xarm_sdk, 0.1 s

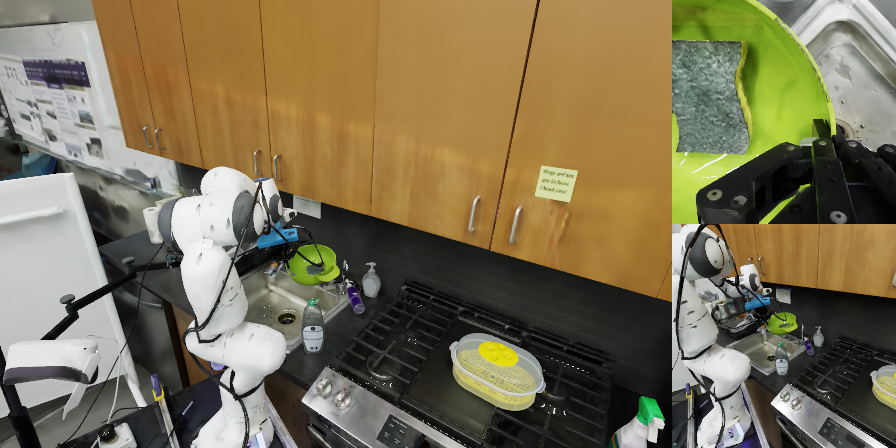R 332 357 423, 19 -5 -98, -85 50 -19, 4. Camera -210 -722 1145, 52 74 -42, 82 -58 0
arm.set_servo_cartesian([332.2, 356.8, 423.0, -169.1, 3.0, -119.8])
arm.set_gripper_position(41)

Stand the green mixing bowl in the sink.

arm.set_servo_cartesian([313.7, 385.6, 391.4, -170.1, 3.1, -112.5])
arm.set_gripper_position(3)
